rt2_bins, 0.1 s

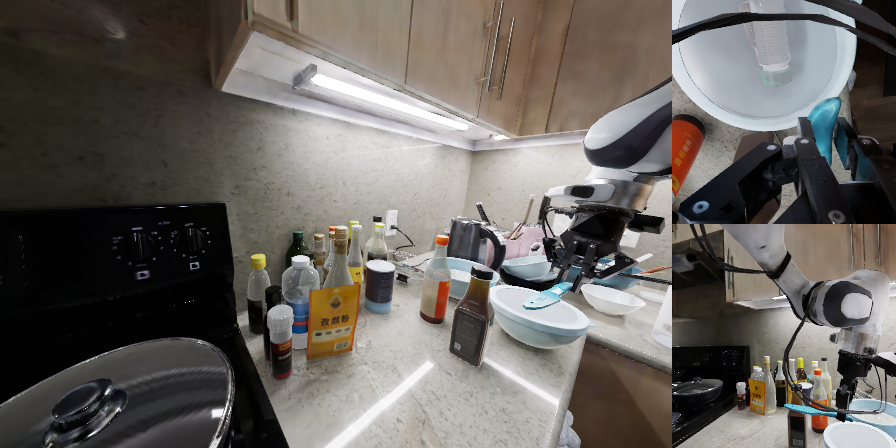R 450 -260 186, 10 20 -97, -98 19 -6, 22. Camera 378 394 393, 81 -54 -21, -55 -84 3

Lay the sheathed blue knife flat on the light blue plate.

0 129 118 126 127 128 126 255
